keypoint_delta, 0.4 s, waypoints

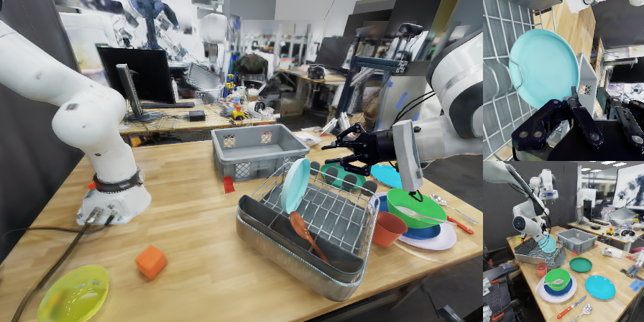R 245 271 455, -76 48 44, -31 -86 40, 34. Camera 527, 1 55 84, 100 -3 0

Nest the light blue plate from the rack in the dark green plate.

R498504502501498504506499509
